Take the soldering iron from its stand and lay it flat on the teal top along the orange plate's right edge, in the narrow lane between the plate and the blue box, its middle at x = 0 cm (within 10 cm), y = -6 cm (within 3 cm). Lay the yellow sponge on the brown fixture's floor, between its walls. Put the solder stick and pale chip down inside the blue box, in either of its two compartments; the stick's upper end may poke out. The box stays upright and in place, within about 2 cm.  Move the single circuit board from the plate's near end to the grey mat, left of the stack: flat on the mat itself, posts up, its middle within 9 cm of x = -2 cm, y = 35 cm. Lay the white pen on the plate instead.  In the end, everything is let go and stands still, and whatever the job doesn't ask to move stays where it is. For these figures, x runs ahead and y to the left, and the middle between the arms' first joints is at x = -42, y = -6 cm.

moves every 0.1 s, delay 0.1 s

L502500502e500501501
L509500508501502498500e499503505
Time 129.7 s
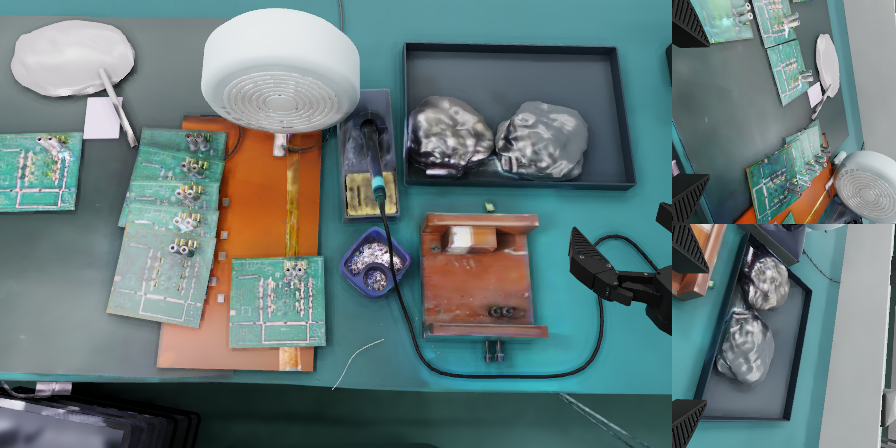C573 R584659304478560577596501526108e579650182 L387661257532557575592500461108e418642145

L518500517502504496500e498506511
L527500525503506495500e497509517
L537499532503509494500e496512523
L546498537504511493500e495513529
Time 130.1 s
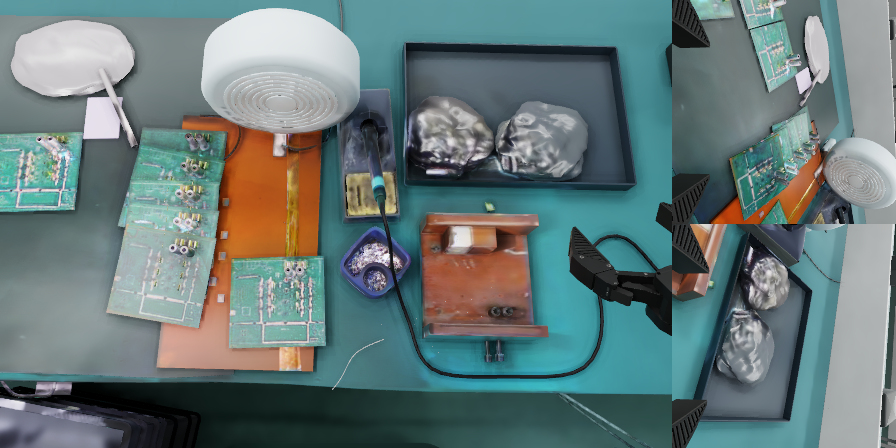C573 R584659304478560577596501526108e579650182 L398661266542552574588496453108e417645151

L554495541504513492500e495513533
L562492542504514492500e495513537
L569488541504516493500e495512541
L575486538503518495500e495510545
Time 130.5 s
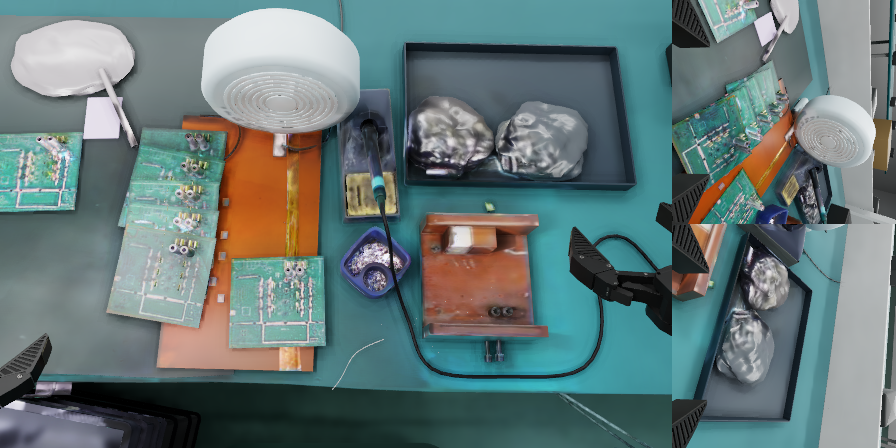C573 R584659304478560577596501526108e579650182 L422658283561543566576490436108e414649165

L579484534503519496500e494507548
L582482528503520497500e494504549
L582484521502521500500e494500550
L580486514502521503500e494496551
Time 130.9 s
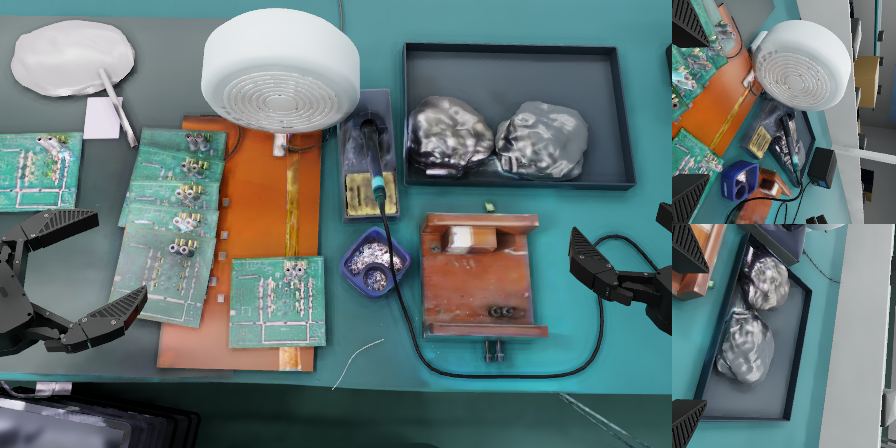C573 R584659304478560577596501526108e579650182 L455652294579539548555491417108e412651184

L576490507501521505500e495493550
L570496501501520507500e495489549
L563501496500519510500e494486547
L554508491500518512500e494483544
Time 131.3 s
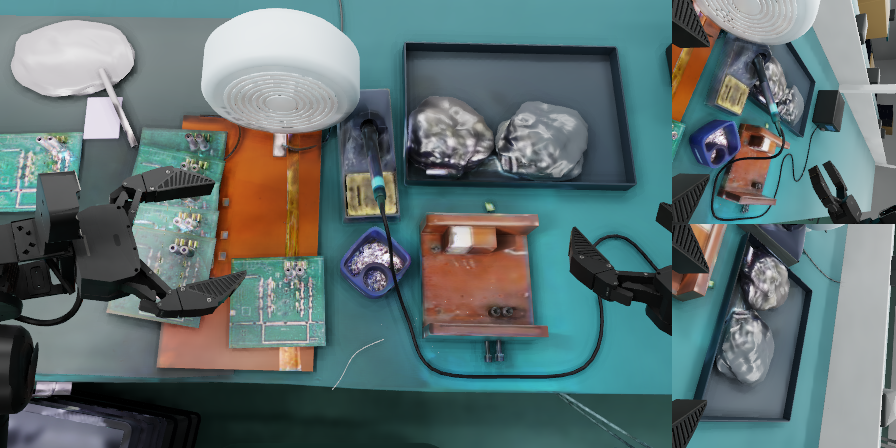C573 R584659304478560577596501526108e579650182 L484650296585547525530495405108e409647204

L543513489500516514500e494481541
L532520489500514516500e493479537
L522524490500512517500e493477534
L511527491500510517500e493477530
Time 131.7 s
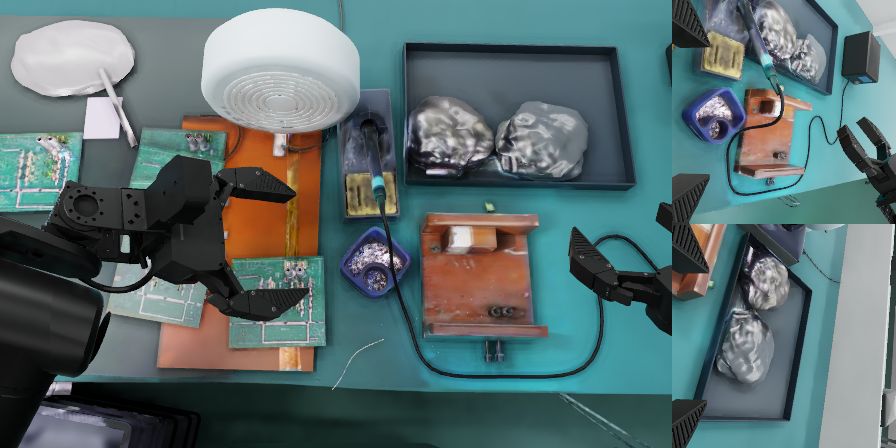C573 R584659304478560577596501526108e579650182 L498658291576565507511499401108e406639219

L502528493500508517500e493477526
L494529496500506517500e493478523
L488527498500505516500e493479519
L483525500500504515500e494480516
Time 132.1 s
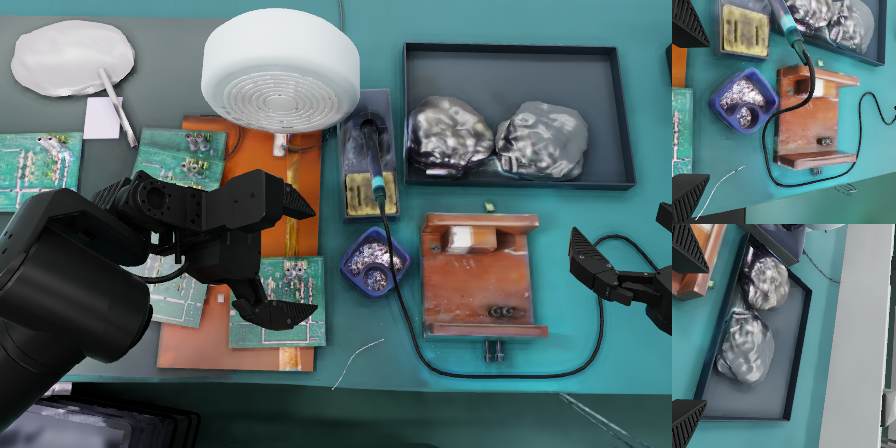C573 R584659304478560577596501526108e579650182 L497669289559581500501500400108e404631228

L481522501500502513500e494482513
L482518502500501511500e495485510
L484514502500501509500e496488508
L487510502500501507500e497491506
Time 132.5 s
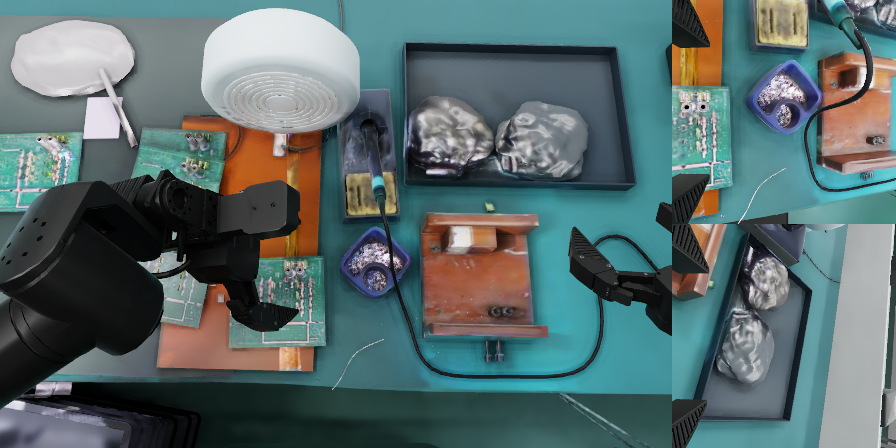C573 R584659304478560577596501526108e579650182 L490677289546589499498500400108e402625233

L491506502500500504500e498494503
L496502501e499498501
hold
hold
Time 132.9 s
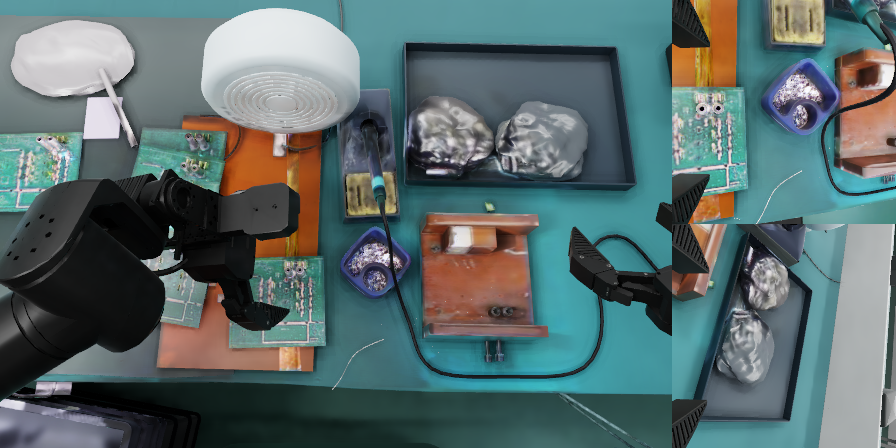C573 R584659304478560577596501526108e579650182 L487678289543590499498500400108e401623234

hold
hold
L501501501500499500460
L502503501500498500460
L503504500500498500460
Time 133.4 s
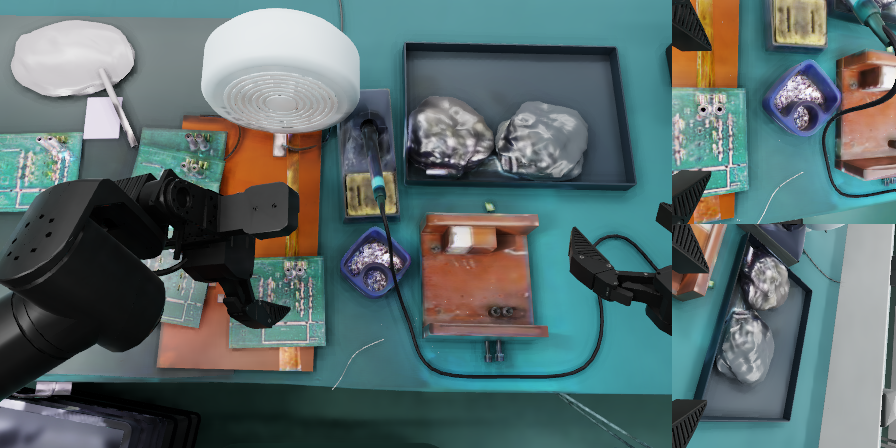C573 R584659304478560577596501526108e579650182 L487679290542591500500500400087e401623234

L503504499500498500468
L503503500500498500483
L503503500500498500492
L503504500500498500474
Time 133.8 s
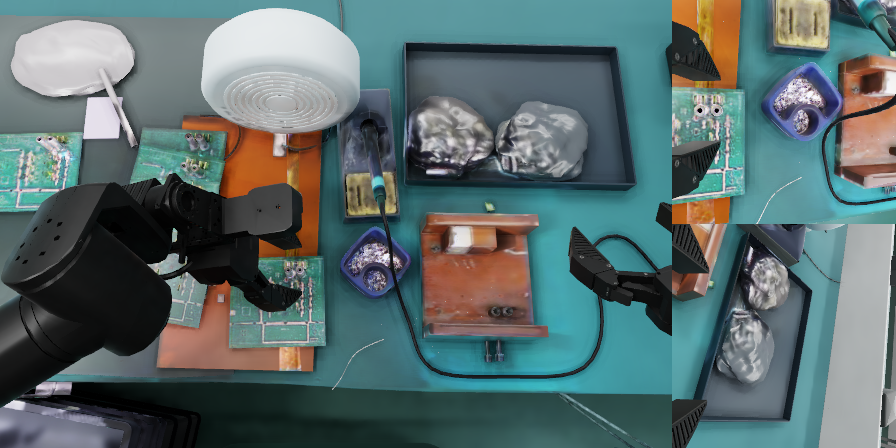C573 R584659304478560577596501526108e579650182 L488680290542591501503500400056e402624233

L503504499500499500476
L503504499500499500482
L502505500500499500494
L502505500
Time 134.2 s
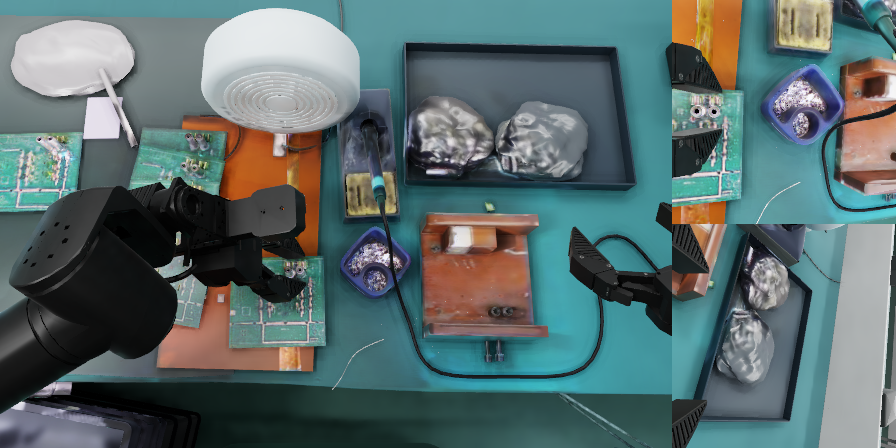C573 R584659304478560577596501526108e579650182 L489682290542591502505500400033e403625233

L501504500
L501504499
L501505499
L501505500
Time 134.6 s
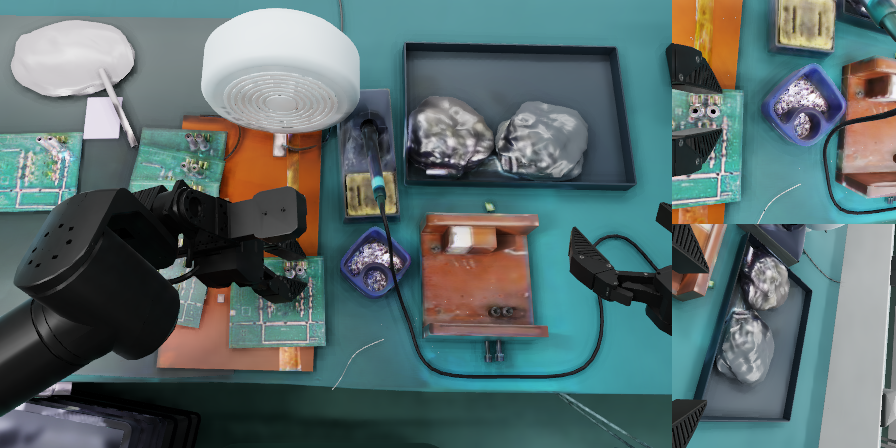C573 R584659304478560577596501526108e579650182 L489683290542591502505500400033e403626233

L501505500
L501505499
L501505499
L500500500
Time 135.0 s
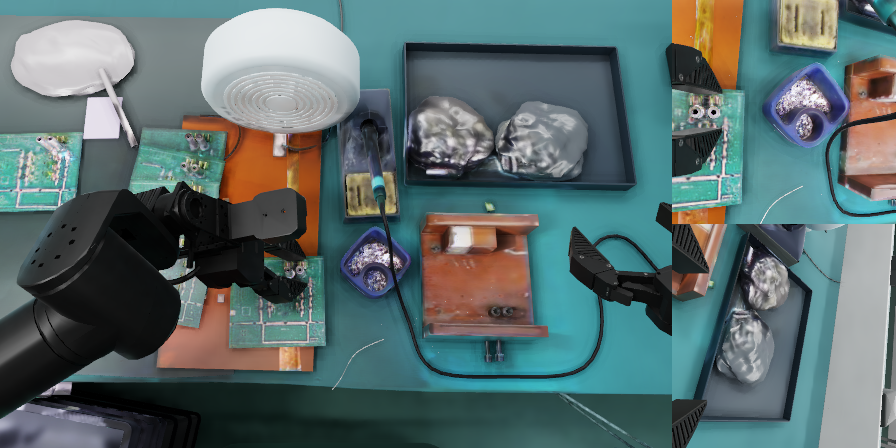C573 R584659304478560577596501526108e579650182 L489684290542591502505500400033e403626233

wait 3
L500499500
L500498500
L500498500500500500467
L500499500500500500467
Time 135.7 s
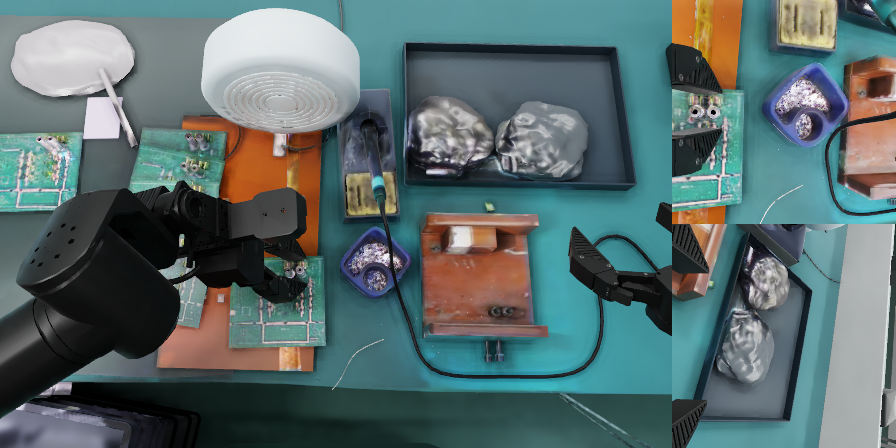C573 R584659304478560577596501526108e579650182 L489684290542591502505500400023e403626233

L500499500500500500477
L500500500500500500490
L500500500500500500490
L500500500500500500490
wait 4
L500485500500499499490
L500471500500498498490
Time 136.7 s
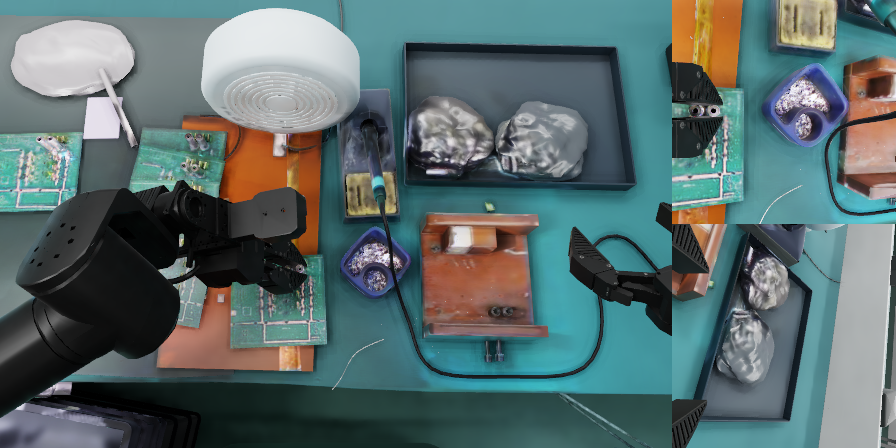C573 R584659304478560577596501526108e579650182 L488682289542591501505498400011e402625232

L489460502502497496490
L477459501502496496490
L466465500502495496490
L463470497501497496490
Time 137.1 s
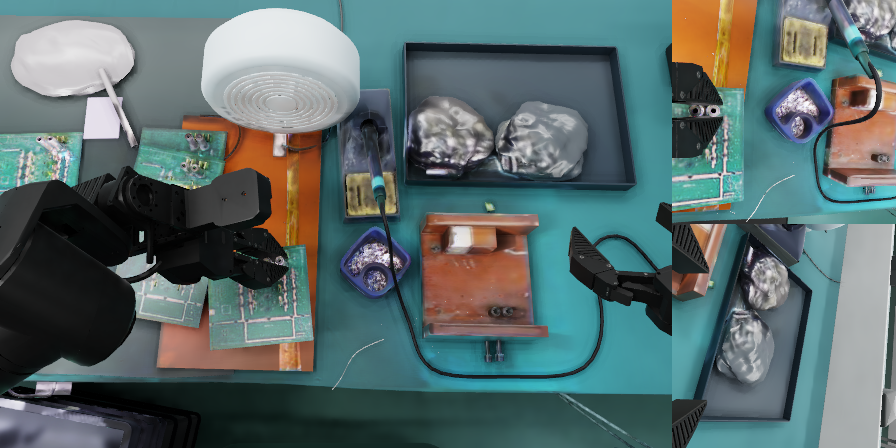C573 R584659304478560577596501526108e579650182 L480667289547588505511500401011e394621229

L460472497501497496490
L460471499501496496490
L461473498501496496490
L461473499501496496490
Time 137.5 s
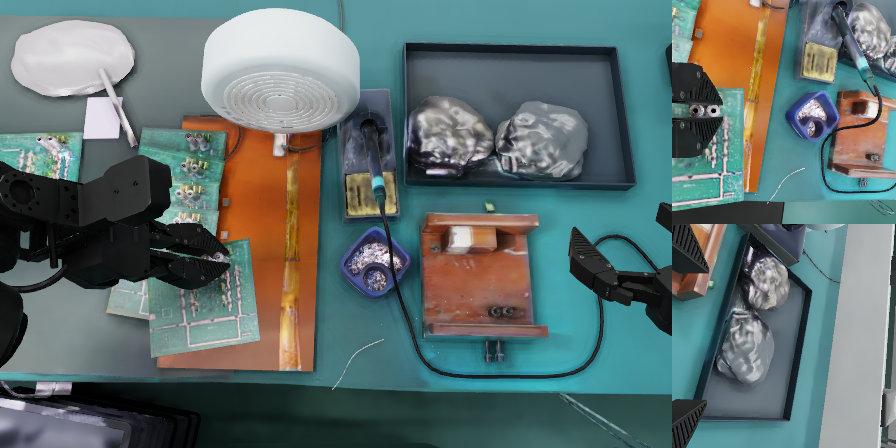C573 R584659304478560577596501526108e579650182 L463656288551586508516499401011e383615220

L468478499501497497490
L475483500502498498490
L488492498
L496498500
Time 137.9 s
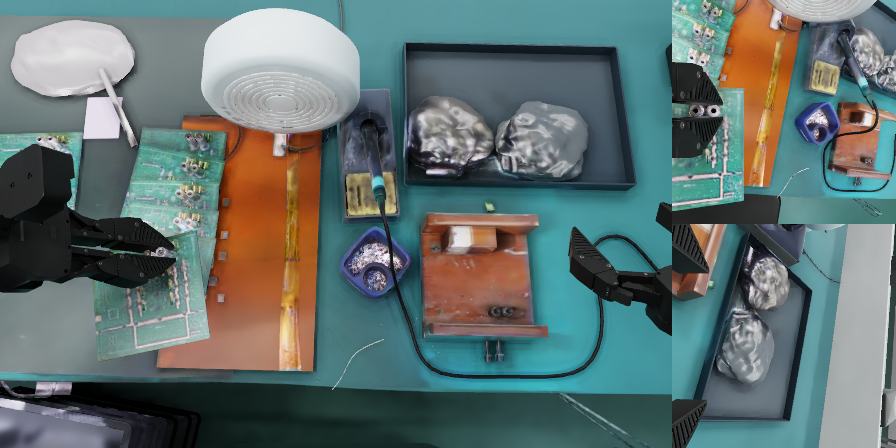C573 R584659304478560577596501526108e579650182 L453649288553584511519500402011e377611213

hold
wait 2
Le500499501
L502501501e500497502
L502502504500499501490e499494504
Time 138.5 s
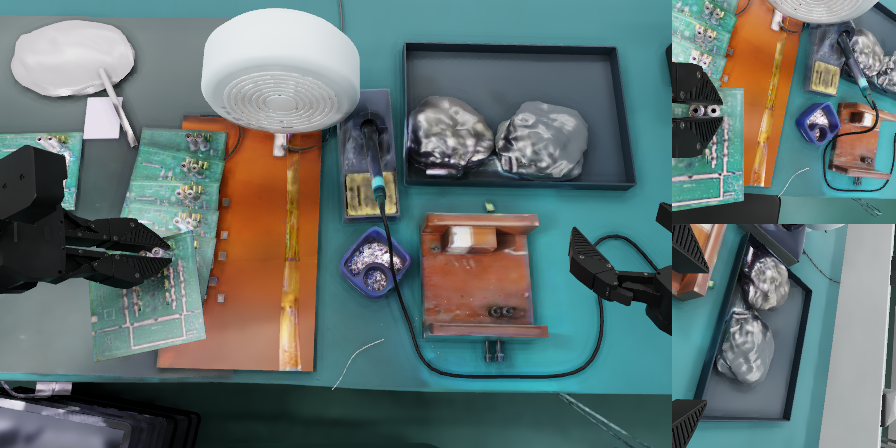C573 R584659304478560577596501526108e579650182 L454649287554584510519500402011e376610213

L502503507501498501490e498490505
L501504508502498501490e496486504
L499506509502497502490e496484504
L497507511501495502490e496482504
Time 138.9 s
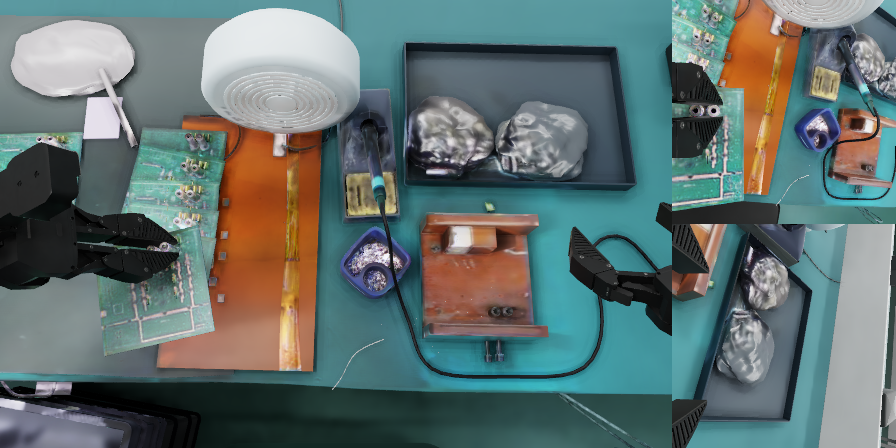C573 R584659304478560577596501526108e579650182 L455651290552584514522502402011e375605214

L494508512501493502490e495480503
L488509514502491502490e494478500
L482510514501490502490e493478497
L476511515501487502490e493478495
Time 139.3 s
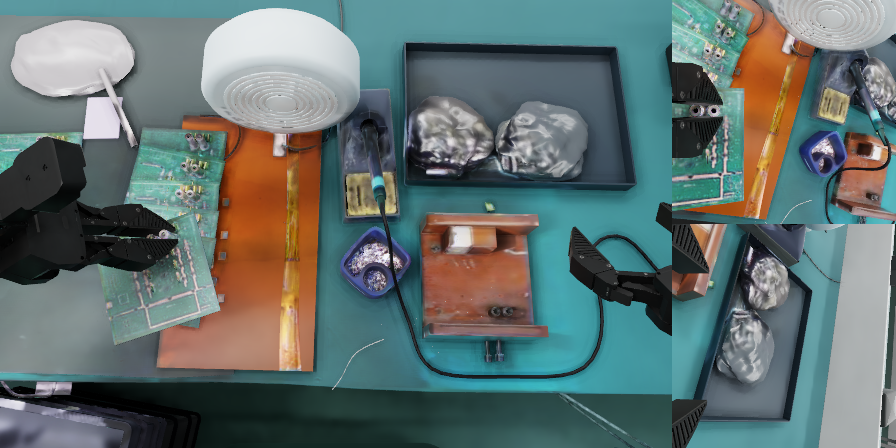C573 R584659304478560577596501526108e579650182 L451655295549585521534504406011e373597214

L470511516501484502490e493479492
L464511515501482502490e493480490
L458510515501480502490e493482487
L453510512500478502490e493485484
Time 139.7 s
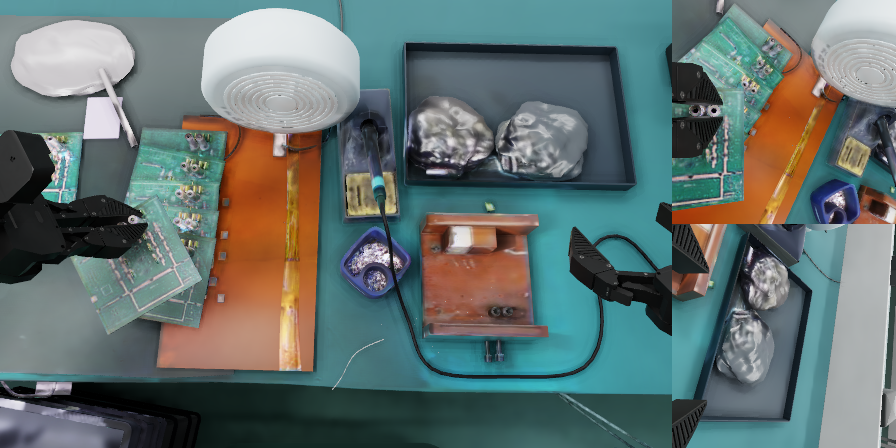C573 R584659304478560577596501526108e579650182 L437660301540586533557506418011e370589210

L450510510500476501490e493488482
L448511506500475501490e493491480
L447512502499475500490e494494480
L449513498499475500490e495497480
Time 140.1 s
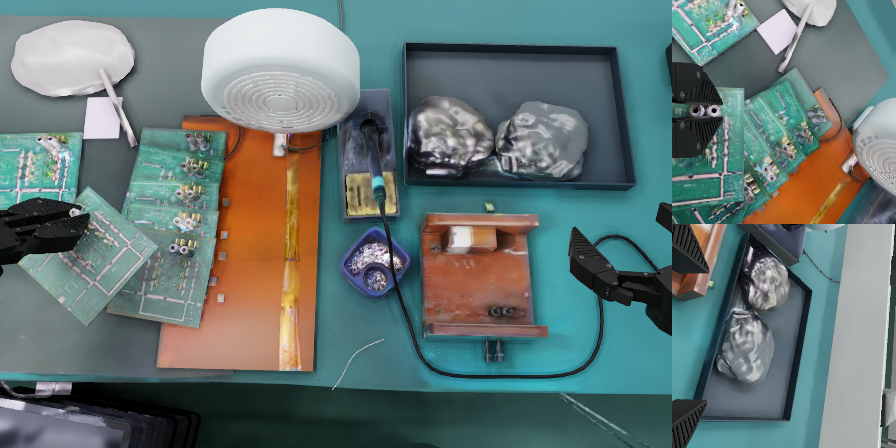C573 R584659304478560577596501526108e579650182 L416665303525586544582505443011e367586203

L451514495498476500490e496499481
L457515490497477499490e497501482
L461516488497478499490e497504483
L467517485496481499490e498507485
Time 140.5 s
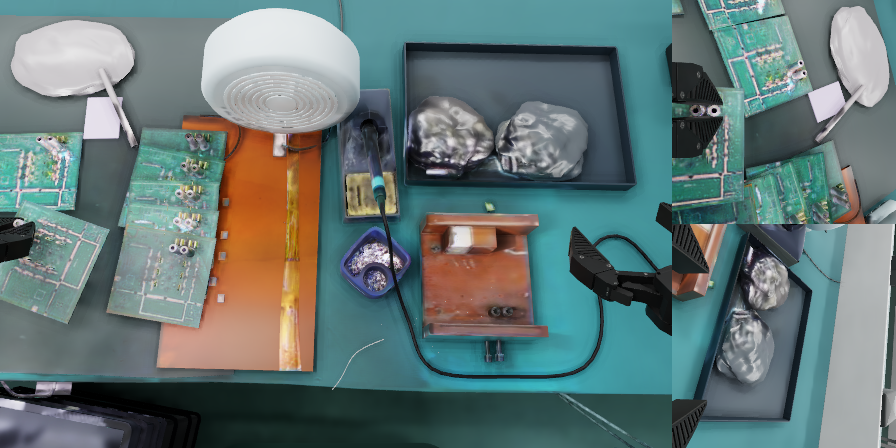C573 R584659304478560577596501526108e579650182 L398672299510588547597503474011e366586195

L473514486496484498490e499509487
L479512489497486498490e499509489
L484510491497488499490e500508492
L490507493498492499490e500506494
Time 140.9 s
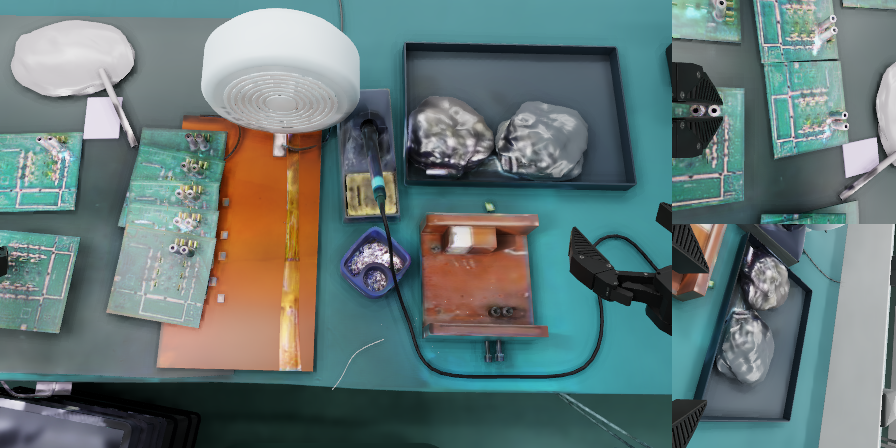C573 R584659304478560577596501526108e579650182 L389678293502590543600500495011e366588191

L494503496499496499490e500503496
L497501498e500501498
hold
hold
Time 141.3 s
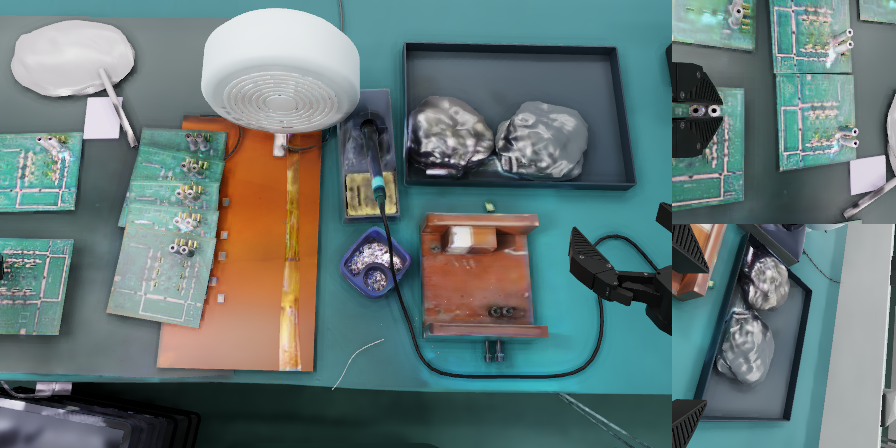C573 R584659304478560577596501526108e579650182 L388678292501591542600499498011e366589190

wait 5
L500503500
L500505500
L500506500
L501506500
L501506500
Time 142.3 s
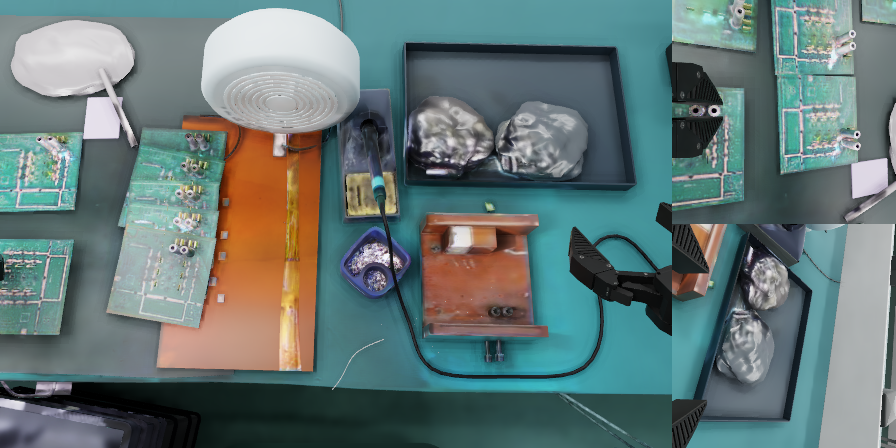C573 R584659304478560577596501526108e579650182 L388680292501591542600499498011e366589190

L500505500
L500505500
L501504500
L501504500
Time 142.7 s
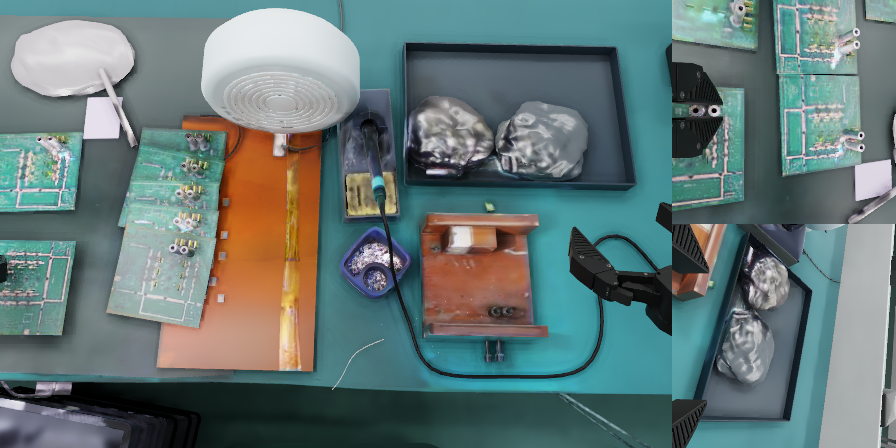C573 R584659304478560577596501526108e579650182 L388682292501591542600499498011e366589191

L501505500
L500505500
L500505500
L500505500
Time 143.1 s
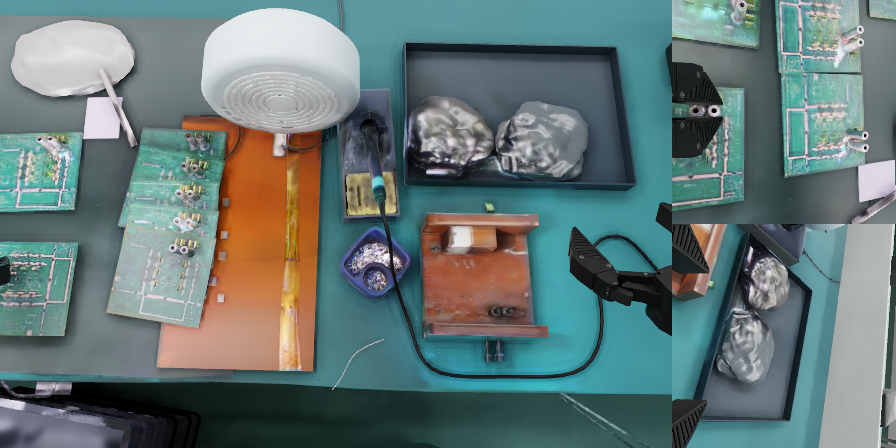C573 R584659304478560577596501526108e579650182 L387683292501591542600499498011e366589191

L501505500
L501504500
L501502500
hold
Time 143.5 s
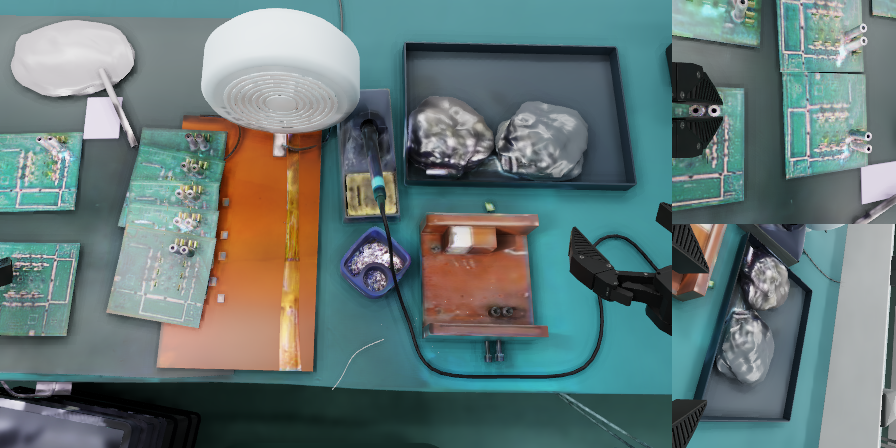C573 R584659304478560577596501526108e579650182 L388684292501591542600499498011e366589192

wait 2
L501501500500500500517
L501501500500500500517
L500501500500500500515
L500501499500500500506
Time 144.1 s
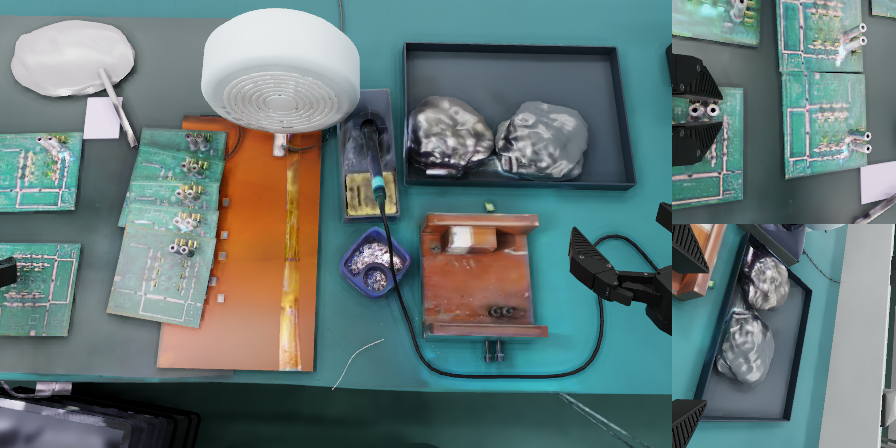C573 R584659304478560577596501526108e579650182 L388685292501591542600499498025e366589192

hold
hold
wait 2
L500488500500499500500
L500476500501498500500
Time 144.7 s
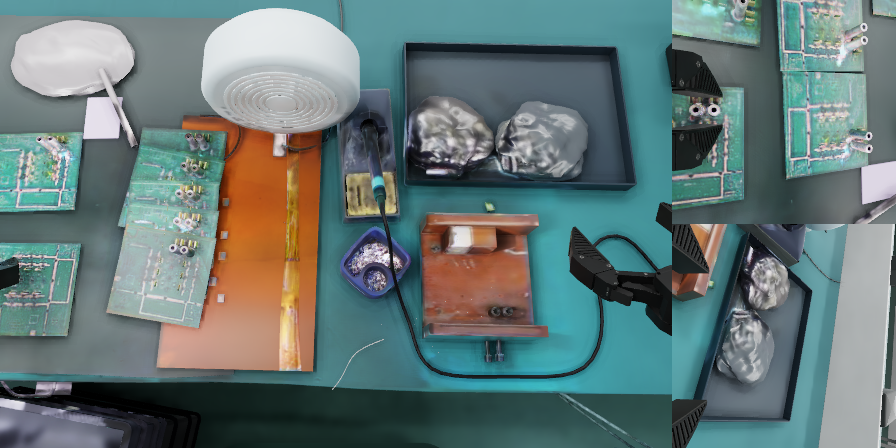C573 R584659304478560577596501526108e579650182 L388684291501591541600500499026e366589192

L503467514502497500500
L505468523502496500500
L504474526502497501500
L502483521502497501500
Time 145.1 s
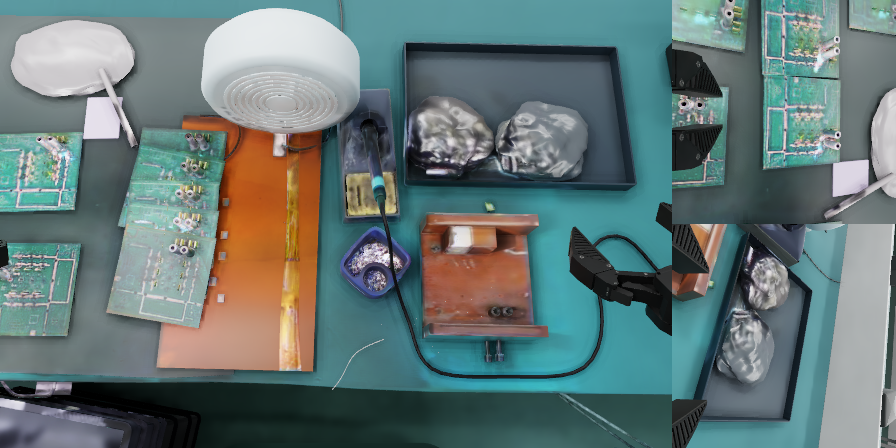C573 R584659304478560577596501526108e579650182 L389673298499590543600500504026e366587194

L501491513
L500496505
L499498502
L499498502
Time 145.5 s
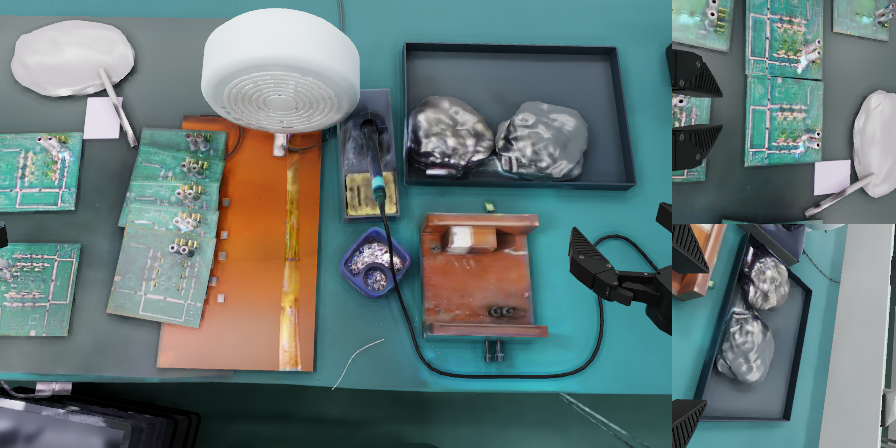C573 R584659304478560577596501526108e579650182 L390671301497590544600500506026e366586197

L499498502
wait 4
L500499503e501498504
L500499511500498500500e502495512
L499500522499496501500e505490524
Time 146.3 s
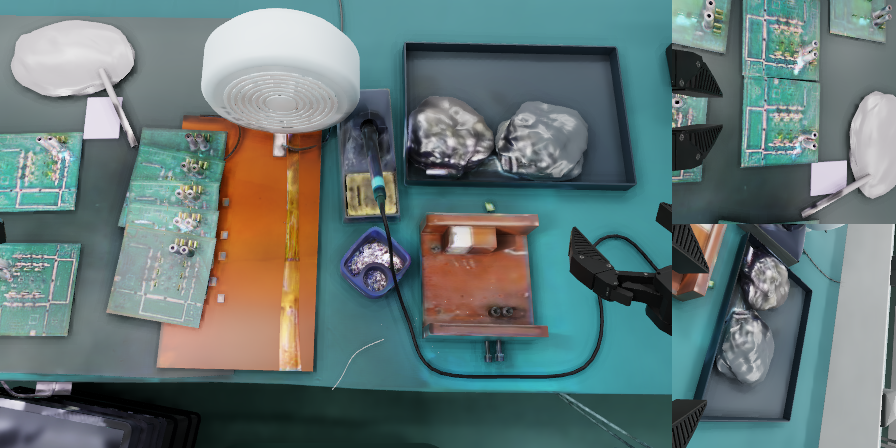C573 R584659304478560577596501526108e579650182 L390669303497590544600500507026e367584200

L499503532499494502500e509487536
L503503542500493502500e514488544
L507505548501491502500e520490550
L514507552501490502500e527493553
